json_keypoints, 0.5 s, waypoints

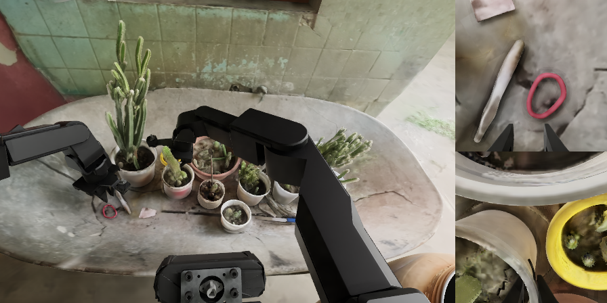R 527 78 85, -7 21 -98, 100 -2 -8, 9. L 413 275 89, -14 -5 -99, -86 50 9, 22. Camera 46 8 720, 64 -12 -76, -9 -99 8
{"right": {"points": [535.2, 52.7, 202.0, 512.1, 78.3, 86.1, 541.5, 77.7, 83.9]}, "left": {"points": [429.2, 281.3, 208.1, 394.4, 285.2, 91.4, 430.7, 264.3, 87.5]}}

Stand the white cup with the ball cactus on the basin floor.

{"right": {"points": [534.2, 52.9, 203.9, 501.7, 78.5, 88.9, 547.9, 77.8, 85.1]}, "left": {"points": [429.1, 283.1, 208.1, 394.1, 286.5, 91.4, 430.4, 265.4, 87.5]}}
